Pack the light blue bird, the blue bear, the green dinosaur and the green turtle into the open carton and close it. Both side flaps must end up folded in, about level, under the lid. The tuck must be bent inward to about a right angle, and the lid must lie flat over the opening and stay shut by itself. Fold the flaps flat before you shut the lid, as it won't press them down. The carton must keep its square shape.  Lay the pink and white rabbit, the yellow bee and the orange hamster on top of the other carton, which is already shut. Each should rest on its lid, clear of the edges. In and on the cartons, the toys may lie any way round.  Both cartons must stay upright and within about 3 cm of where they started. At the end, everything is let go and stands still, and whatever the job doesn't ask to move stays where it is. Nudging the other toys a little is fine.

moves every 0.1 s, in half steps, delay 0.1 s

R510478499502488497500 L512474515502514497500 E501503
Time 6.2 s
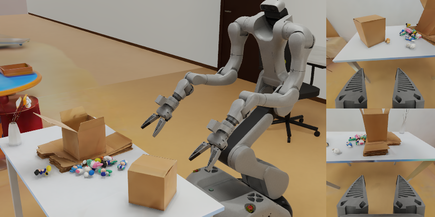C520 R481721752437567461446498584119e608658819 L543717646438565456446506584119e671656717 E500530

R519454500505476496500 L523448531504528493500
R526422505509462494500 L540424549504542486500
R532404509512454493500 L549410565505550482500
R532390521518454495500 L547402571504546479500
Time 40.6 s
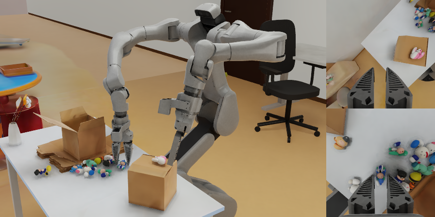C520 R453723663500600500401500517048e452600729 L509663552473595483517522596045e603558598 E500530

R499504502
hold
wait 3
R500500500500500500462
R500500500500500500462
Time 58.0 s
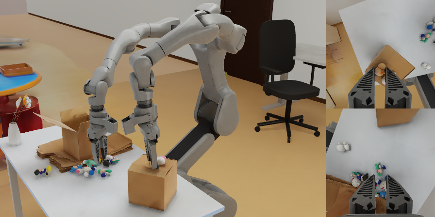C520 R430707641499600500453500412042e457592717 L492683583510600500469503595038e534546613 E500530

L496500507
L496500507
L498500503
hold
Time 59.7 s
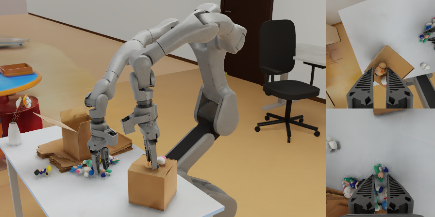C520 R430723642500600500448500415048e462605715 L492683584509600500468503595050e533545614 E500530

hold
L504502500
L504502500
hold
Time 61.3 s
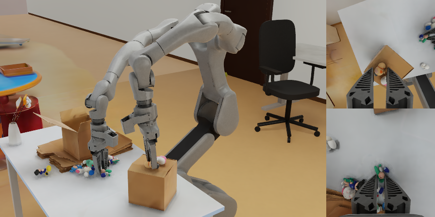C520 R430723643500600500448500415025e463606715 L492683584509600500469503595050e533545614 E500530

R500500500500500500495
R500500500500500500505
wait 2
R500466500 L496466500500502500500
R500432500 L494432498
R486388503497502501500 L487420501498524503500
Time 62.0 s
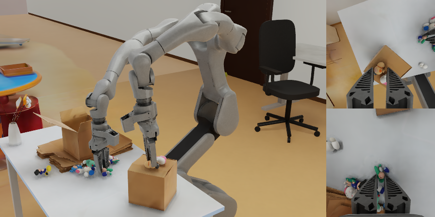C520 R431720644500600501449501414025e460601717 L491679585509600501469502595050e533543615 E500530

R477364509493502500500 L480426509496542507500
R467354517490504501500 L473462535497550508500
R464356522490504501500 L465492546495552508500e514464519
R466358523488502500500e466410578 L457512555496554509500e501474520
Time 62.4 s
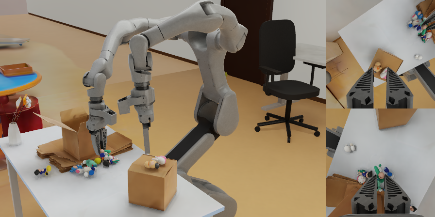C520 R429697647501600497448498414025e451581726 L486669589504600497497503600050e539535616 E500530

R469358525488502500500e474420581 L451512557495556508500
R461368542488504500500 L450518563495554508500
R455372547488504500500 L451522564495554508500
R442396567488502500500 L451522564496556509500
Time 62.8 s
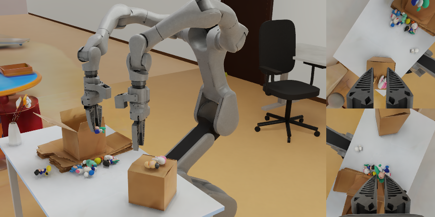C520 R423671654503599490447493415025e446565741 L477672601496600493534508594050e538532619 E500530

R432420587488502500500 L451524564497556508500
R425454601487502499500 L452526567496554507500e487514499
R421476604487500499500 L454528568496554507500e485516497
R428516601487502499500 L459532567497554508500
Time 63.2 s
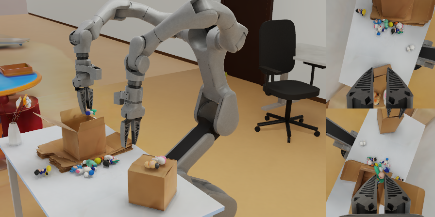C520 R410659672503598483447487416025e444560762 L466676614487599493567514573050e536532621 E500530

R431542591487502499500 L455528569497556508500
R455584562488502497500 L453526569497556508500
R477618535488502497500 L454526568496554507500
R497632515491502496500e496582514 L457528567496554507500
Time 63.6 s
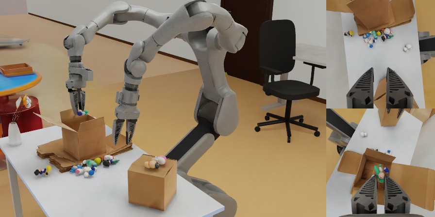C520 R398670687503597474447480418025e445568776 L456680627479598497588520542050e532535623 E500530

R504632505493502496500e497582501 L455530569496556507500e472528506
R510622495 L455530566496554507500e473532504
R510610488 L454530568497554508500
R510596473 L454530568497554508500
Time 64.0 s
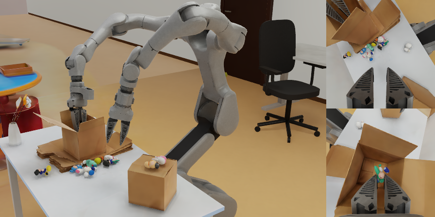C520 R398694687505595470446477419025e444582775 L447685640474596503596526505050e526539625 E500530

R510594473 L456530564497554508500
R511580476 L459536559496554507500
R509566479e504552472 L460540558496554507500
R507536485e504534486 L464548553496554507500
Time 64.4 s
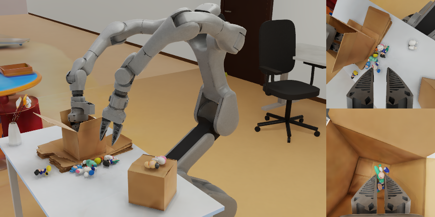C520 R399710682505595470446477419025e444591768 L437690652471595511589531468050e520546629 E500530

R507520500 L466554549497556508500e466566512
R502504501 L470560543497554508500e469574511
L473566538497550508500
L483556527498538506500
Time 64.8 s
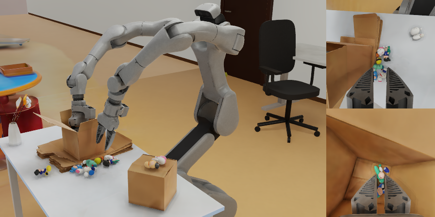C520 R400714681505595470446478419025e444595766 L430700660471594519569534436050e514557632 E500530

L492546519499528502500
L496526509499514502500
L498512506
L498504499
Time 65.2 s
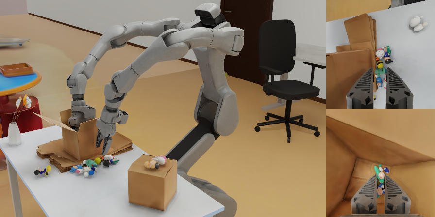C520 R400714681505595470446477419025e444595766 L429707663473594523557535425050e510565636 E500530

L497502498
L497502498
L497502498
hold
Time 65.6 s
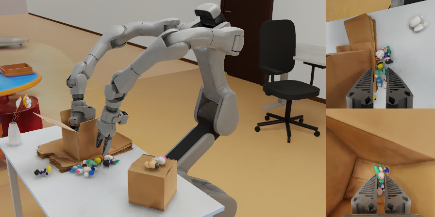C520 R400714681505595470446477419025e444595766 L429707663473593523556535425050e510566636 E500530

hold
hold
hold
R500500500500500500514 L492526502500500500495
R500500500500500500513 L484550506501500498495
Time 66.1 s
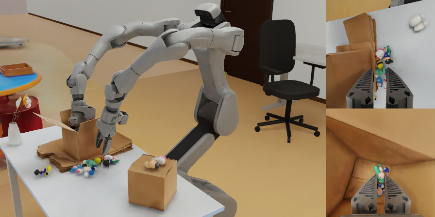C520 R400714681505595470446477419025e444595766 L429707663472593523556535425050e510566636 E500530

R500500500500500500509 L491550513501502498490
L497538515501502498490
L497528512501500498494
L498526511
